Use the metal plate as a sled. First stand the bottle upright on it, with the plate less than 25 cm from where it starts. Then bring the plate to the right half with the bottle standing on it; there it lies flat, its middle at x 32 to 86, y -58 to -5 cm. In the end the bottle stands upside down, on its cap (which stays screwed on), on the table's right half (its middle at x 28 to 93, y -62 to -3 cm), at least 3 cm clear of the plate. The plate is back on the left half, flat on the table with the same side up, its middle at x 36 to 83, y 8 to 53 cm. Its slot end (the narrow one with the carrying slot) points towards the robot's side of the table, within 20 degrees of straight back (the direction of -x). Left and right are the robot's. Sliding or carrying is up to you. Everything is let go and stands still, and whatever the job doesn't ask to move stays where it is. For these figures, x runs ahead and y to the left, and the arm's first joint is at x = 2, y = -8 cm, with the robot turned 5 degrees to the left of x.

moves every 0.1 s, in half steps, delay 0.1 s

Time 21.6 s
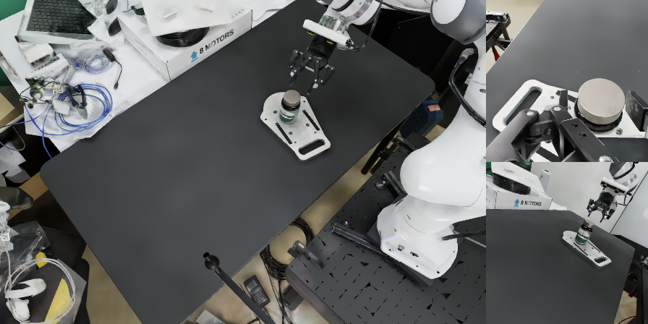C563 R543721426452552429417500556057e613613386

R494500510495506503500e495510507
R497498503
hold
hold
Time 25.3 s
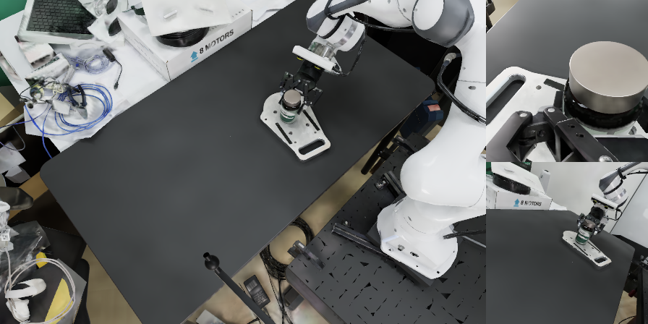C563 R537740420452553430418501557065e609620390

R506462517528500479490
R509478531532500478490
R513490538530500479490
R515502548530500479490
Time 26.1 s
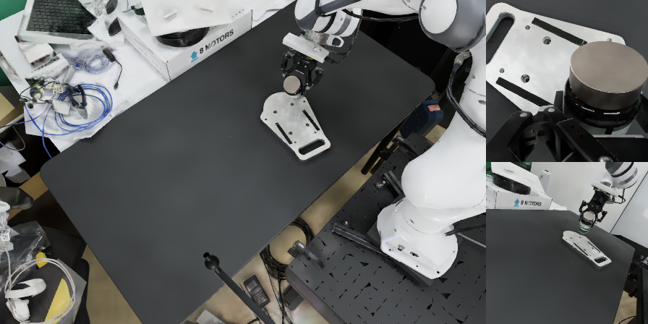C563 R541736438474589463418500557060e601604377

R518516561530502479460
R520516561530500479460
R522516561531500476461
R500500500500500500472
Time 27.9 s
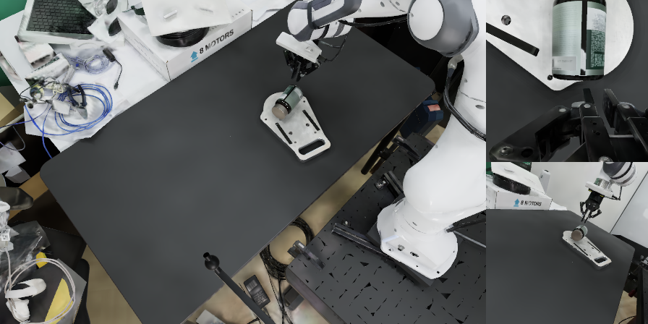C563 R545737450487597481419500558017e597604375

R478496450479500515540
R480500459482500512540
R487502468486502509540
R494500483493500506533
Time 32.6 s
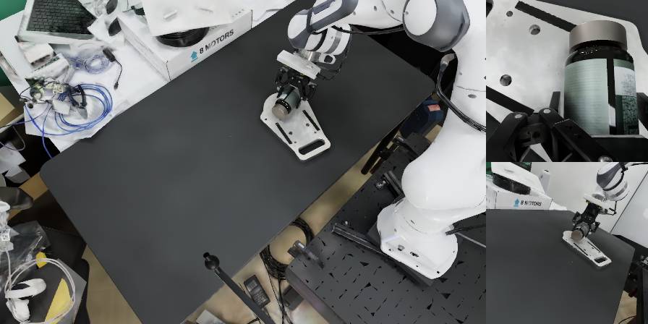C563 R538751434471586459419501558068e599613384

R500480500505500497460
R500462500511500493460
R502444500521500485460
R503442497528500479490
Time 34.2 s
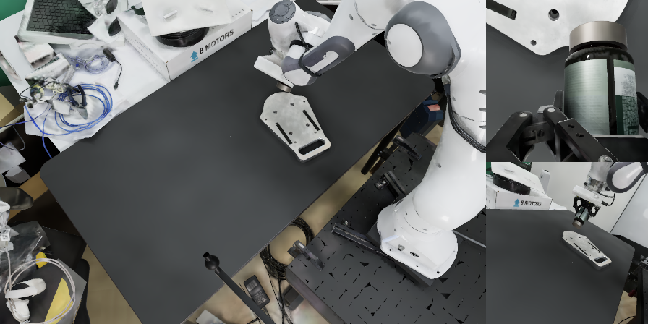C563 R542734457522593530419500559065e581601363

R506500554534500478490
R506502554534500478490
R508506552534500478490
R504508546534500478490
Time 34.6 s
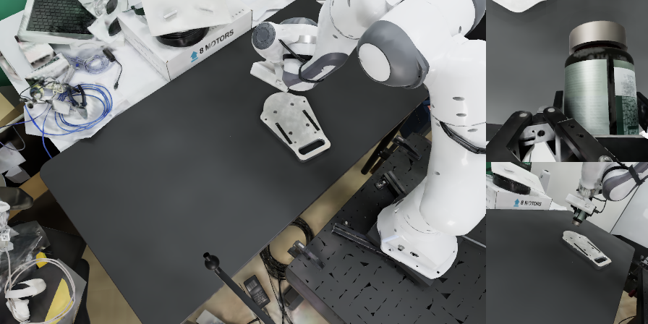C563 R544735468537578550419500559065e571607363

R502520534532500478490e431554487
R503526524530500479490e431558485
R499520513520498487490
R500516508511498493490
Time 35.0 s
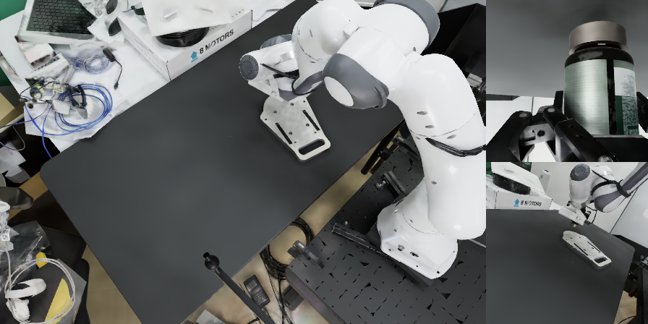C563 R544740473548557566419500559065e558618361

R504512507505500497490
R503520503507500496490
R498522498507500496490
R498512502505500497490
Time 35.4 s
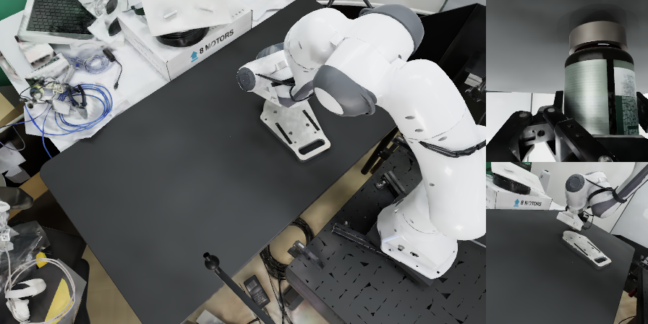C563 R545743474549554568419500559065e555622361

R501508504503500497490
R500512502505500497490
R500516500505500497490
R498508502
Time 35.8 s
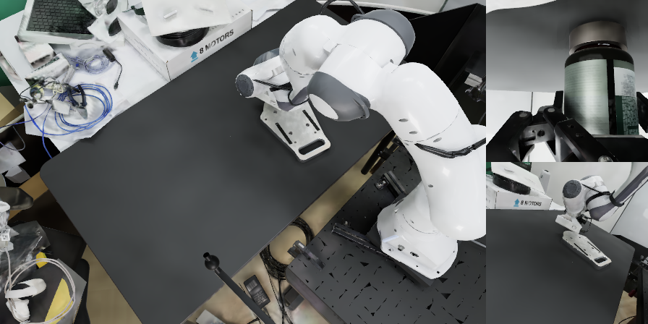C563 R545745474551551570419500559065e553625361

R500508500
R502508500
R502508498
R502508498
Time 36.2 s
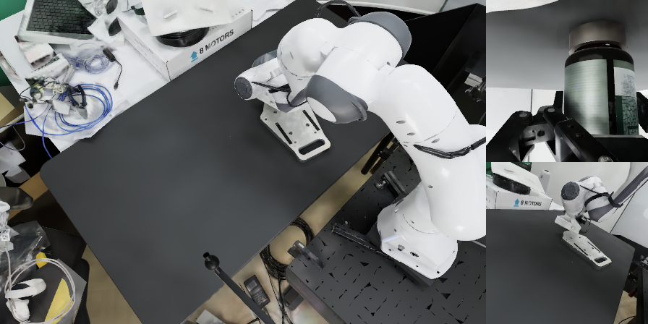C563 R545745475551550570419500559065e552626361

R502508498
R502508498
R502508498
R502506498498498500520
R502506498498498500520
R502506498498500502520
R500500500500500500512
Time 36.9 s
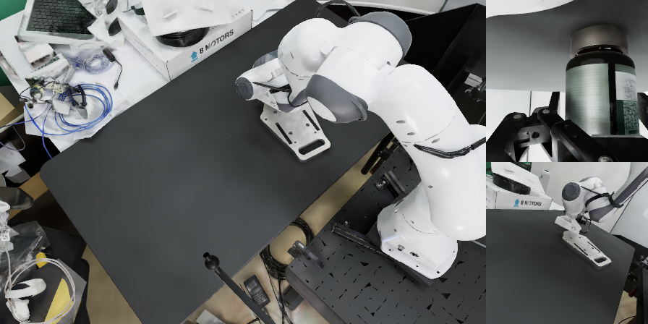C563 R545746474550550570419500558076e552625361

R496476501500498500500
R500456500498496502500
R502426498489486507500
R503412495482478510500
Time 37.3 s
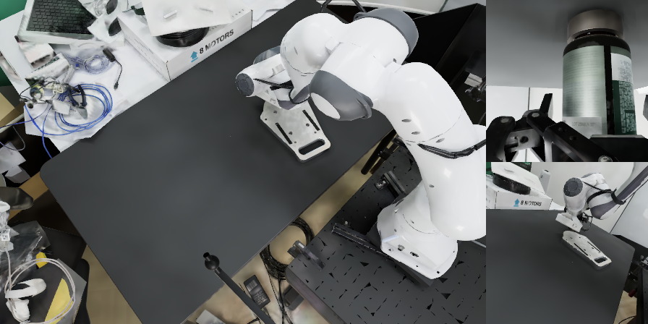C563 R544740475548552571417500556084e555621360

R508426480478474513500
R510450463476474512500
R509484442478476509500
R510490436479476509500
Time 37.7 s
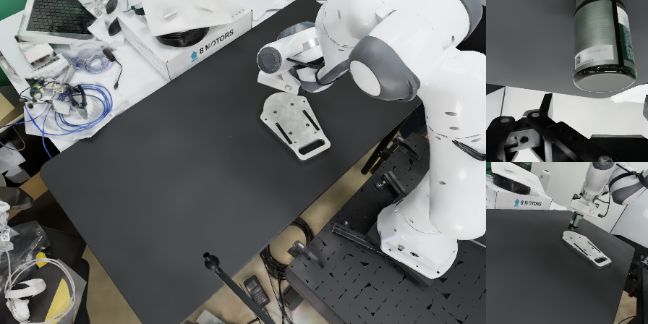C563 R545727470530566569408500540084e569604356

R513500431479478509500
R515504433479480507500
R512504436482480504500
R509508432482480504500
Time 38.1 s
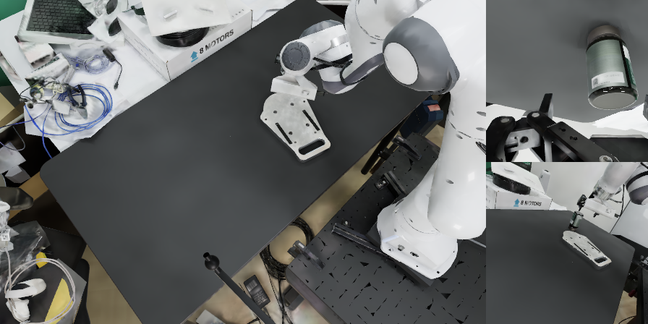C563 R547727456516577562403500525084e580596352

R513506431481480504500
R516504435481480504500
R513506433480480503500
R511508432482480502500
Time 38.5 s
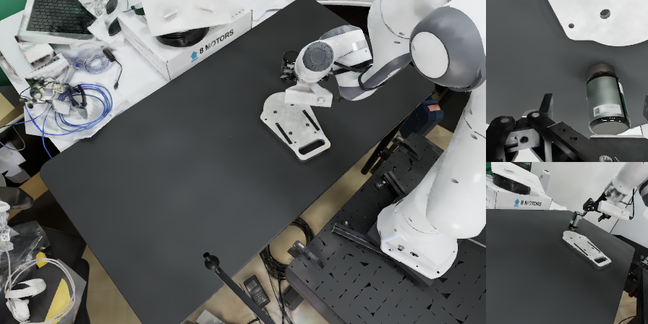C563 R549729443505585552400500510084e588591350

R509508432482482500500
R511506434480482501500
R511512432480480501500
R511516432480480501500
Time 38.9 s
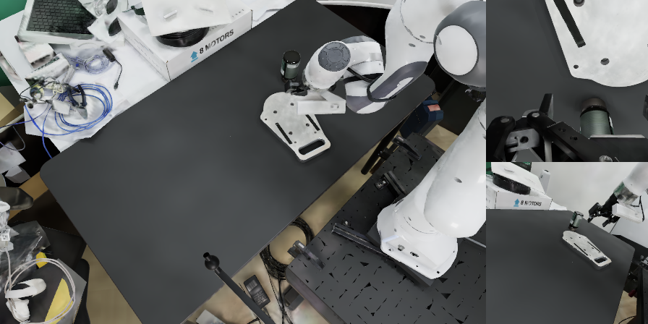C563 R551731429499591541400501495084e594588347

R512522436479480499500
R508524439479480497500
R509530440481480496500
R509534440481480498500
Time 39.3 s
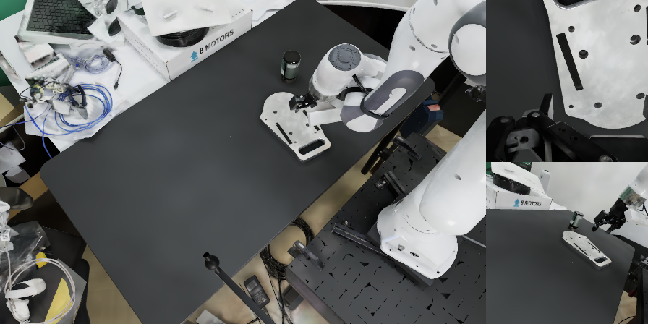C563 R553737414496597525403501478084e597587345

R508538447481480498500
R507542449481480496500
R502524473489490496500
R503520477491492498500
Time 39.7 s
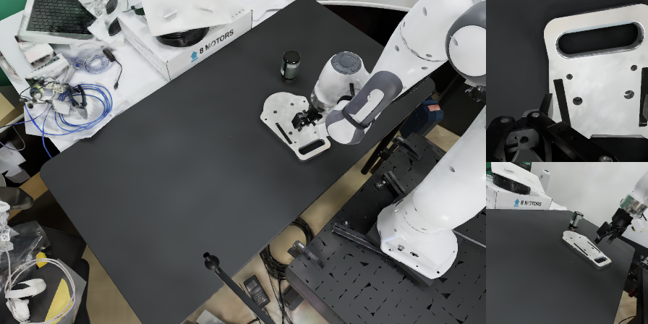C563 R555744405496599512406500466084e596588347

R506522472491488496500
R506528466489488496500
R501516485494494499500
R502510489496496499500
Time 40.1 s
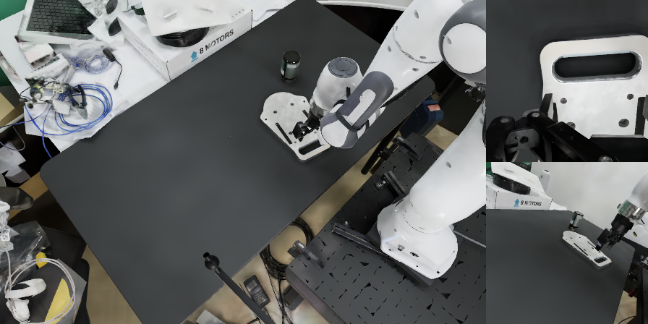C563 R556749399497600506409500459084e594589349

R503512487495494497500
R502516483495494497500
R502512489495496497500
R502510491496496499500
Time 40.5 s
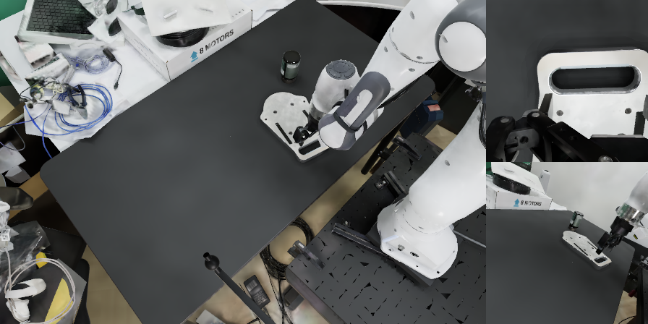C563 R556751397499600502410500455084e594590351

R502508491496496499500
R504510489498496498500
R502510489498496498500
R501504494
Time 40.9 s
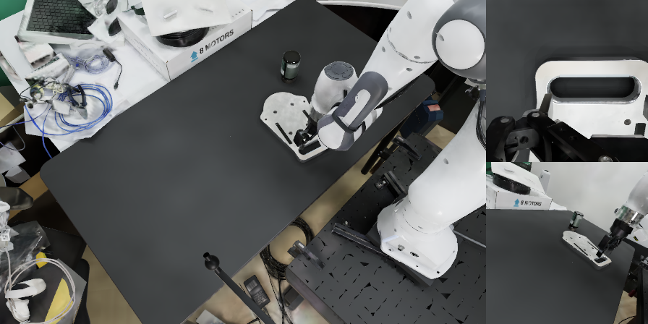C563 R556753395500600500412500453084e593590352

hold
hold
hold
hold
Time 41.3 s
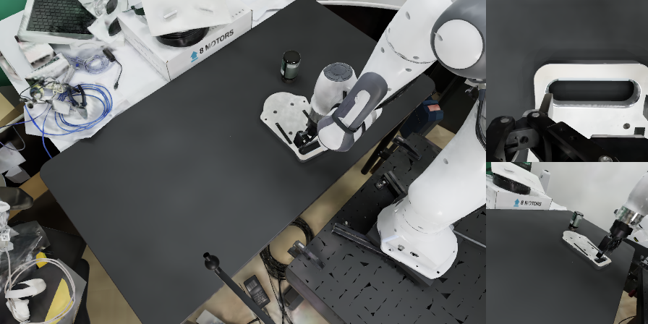C563 R557753394500600500412500452084e593591353

R502506500500500500467
R504514499500500500467
R504522501500500500471
R502524502500500500482
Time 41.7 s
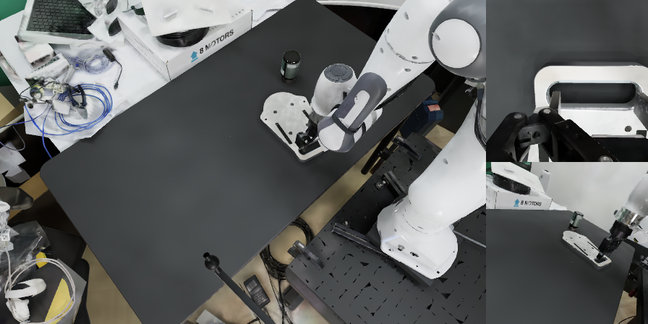C563 R557755394500600500412500452066e592591354

R500520502500500500492
R500510500
R500510500
R498512500
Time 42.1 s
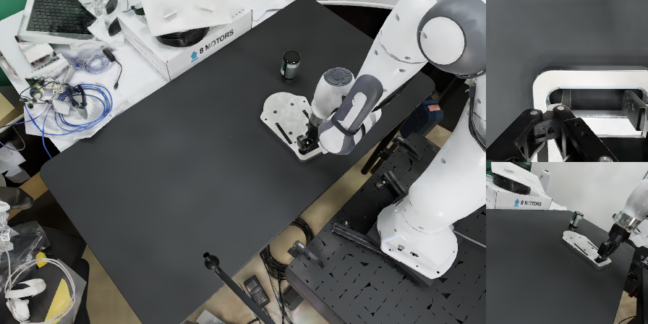C563 R557758394500600499412500452052e590594358

R498518500
R498516502
R500508502
hold
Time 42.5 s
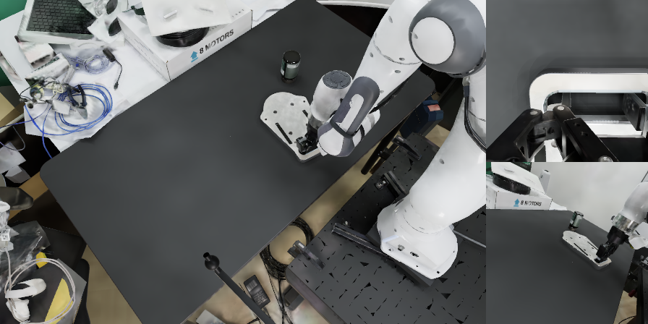C563 R557760394500600499412500452052e588595359

hold
hold
R495500495500500500505
R490500490500498500505
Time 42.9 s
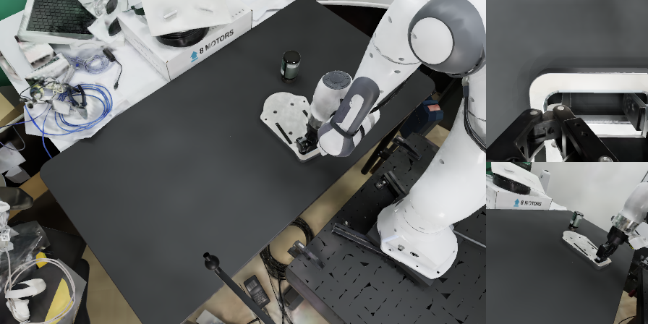C563 R557760394500600500412500452052e588595359

R479500482
R474500477500496500500
R466500469500494500500
R463500463500494498500
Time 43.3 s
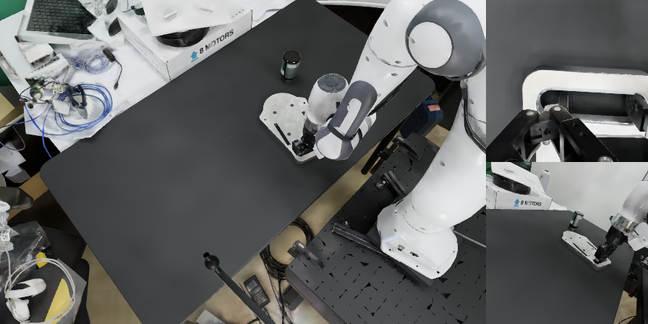C563 R553760391500600500413500450056e586595358

R460502460500492498500
R456500461500492500500
R457500463500492500500
R457502465500492500500
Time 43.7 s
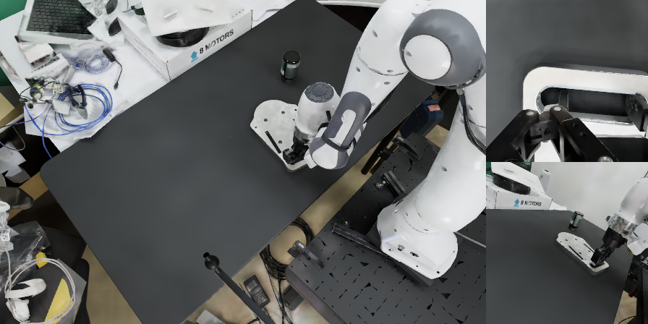C563 R545760384501600500416500446056e582595354

R456502461500492500500
R454502461500492500500
R456502461500494500500
R455502463500494500500
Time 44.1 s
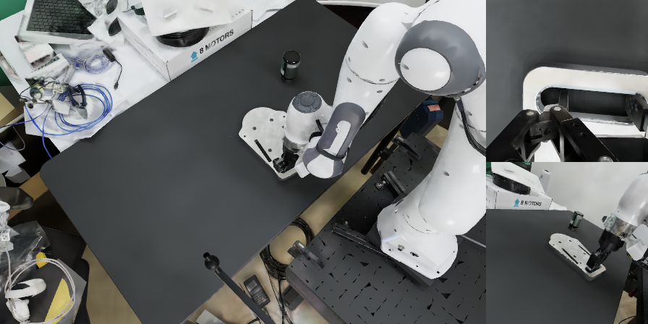C563 R536760376501600500418501442056e577596350

R454502461500492500500
R454502461500492500500
R454500461500492500500
R457502463500492500500
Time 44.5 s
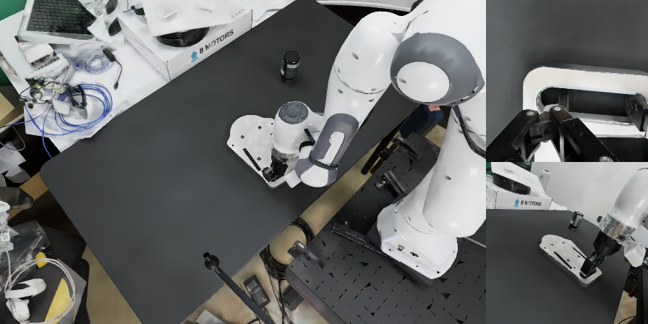C563 R528760369501600500421501439056e574597348

R455502463498492500500
R455502463498492500500
R457500465500494500500e479506478
R464500469500494500500e480506476
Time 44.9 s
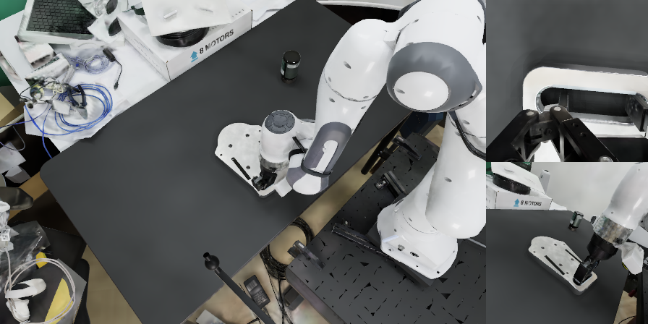C563 R519760362501600500424501435056e571598345

R469500474
R483502488
R488502492500498500500
R485502489
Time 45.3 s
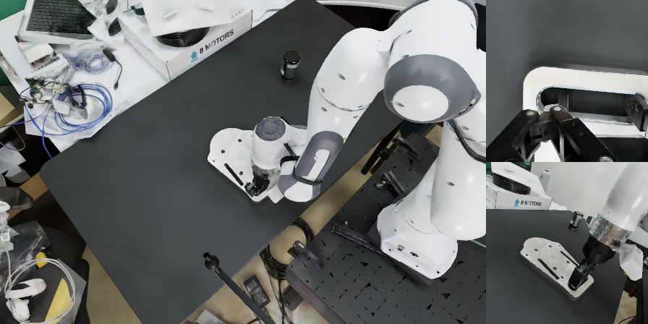C563 R515760358501600500425501433056e568598342

R480502486500496500500
R480502484
R485502487
R485502487500496500500
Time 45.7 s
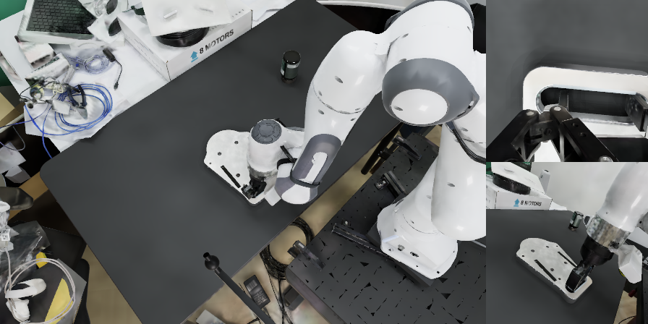C563 R513760357501600500426501432056e567599341

R485502487
R487502489
R494502493
hold
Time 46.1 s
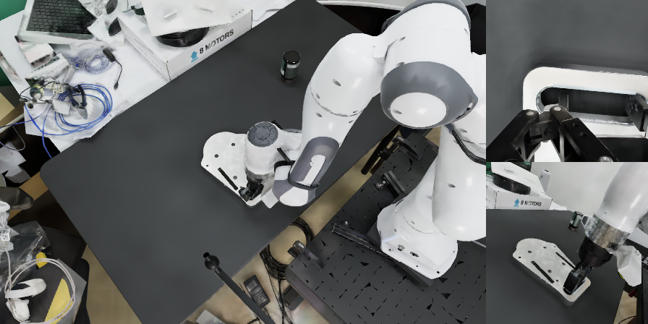C563 R511760355501600500427501431056e567599340

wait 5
R497488497
R497474497
R498438498
R500412500
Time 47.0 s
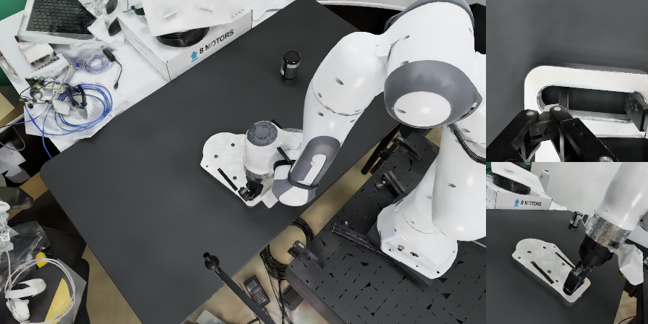C563 R510756354501600500428501431057e571596339

R507404503
R508416498
R504420499
R504416501
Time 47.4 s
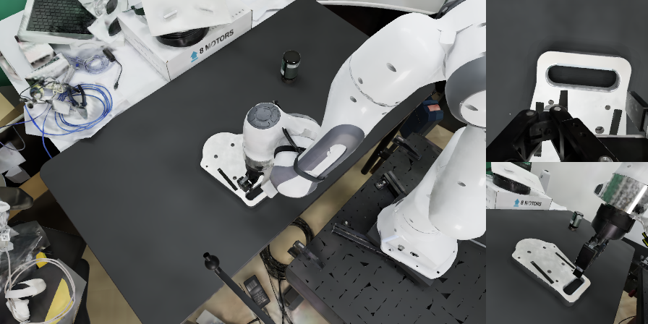C563 R510737355500600501428501431057e585588332

R506448501
R506486499
R504512499
R501504504
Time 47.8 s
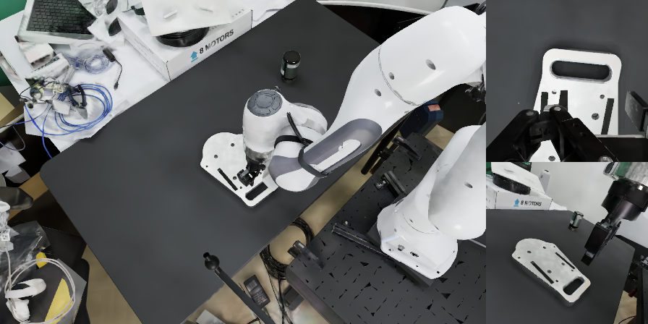C563 R510731354501600500428501431057e591585328

R503496503
R504496501
R502500502
hold
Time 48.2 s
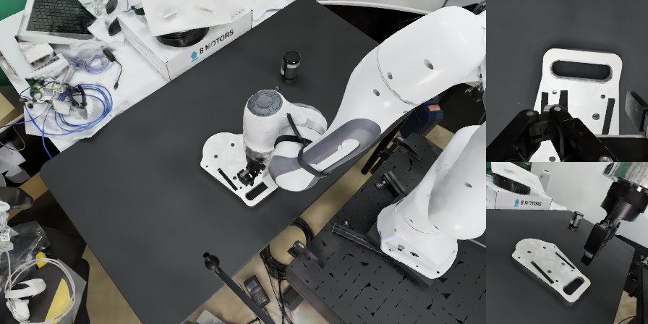C563 R510730355501600500428501431057e591585329

hold
hold
hold
hold
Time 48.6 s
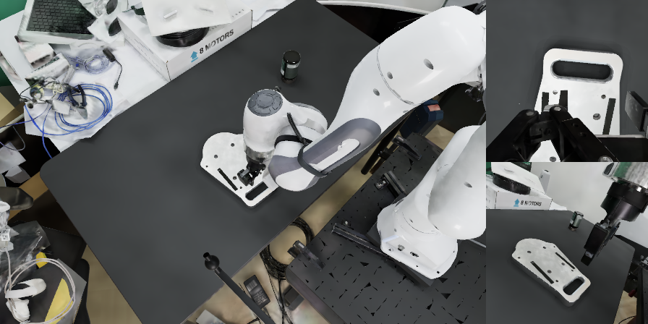C563 R510730355501600500428501431057e591585329

hold
hold
hold
hold
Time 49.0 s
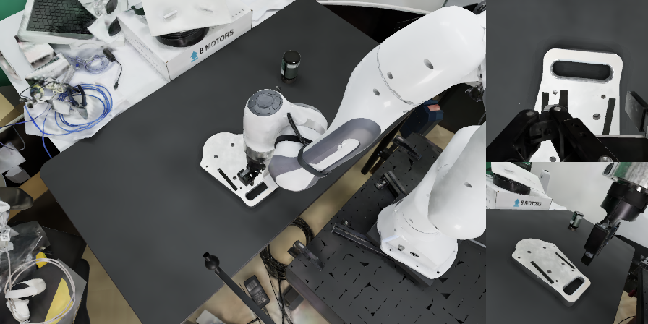C563 R510730355501600500428501431057e591585329

hold
hold
hold
hold
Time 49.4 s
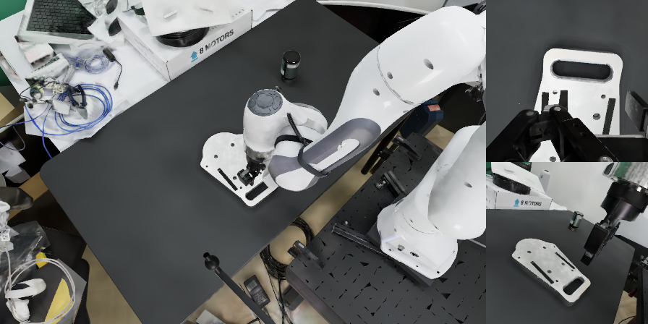C563 R510730355501600500428501431057e591585329

done
